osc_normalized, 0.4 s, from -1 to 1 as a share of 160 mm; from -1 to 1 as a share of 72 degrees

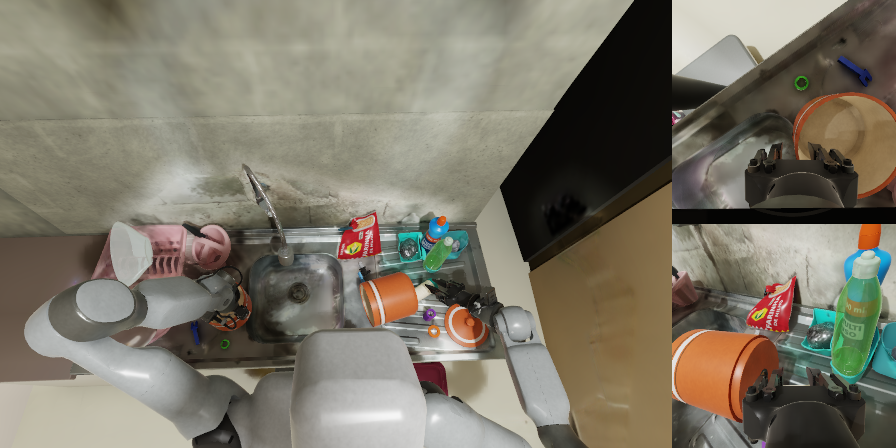R 385 -369 248, 59 52 -62, 55 -82 -16, 37. L 306 296 233, 0 0 -100, 55 83 0, 42. Camera 31 -9 1378, 47 -3 -88, -4 -100 1

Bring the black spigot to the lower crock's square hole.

[0.475, 0.415, 0.056, 0.191, 0.075, -0.120, -0.16, -0.006, -0.002, 0.216, -0.002, 0.001, 0.001, 0.06]
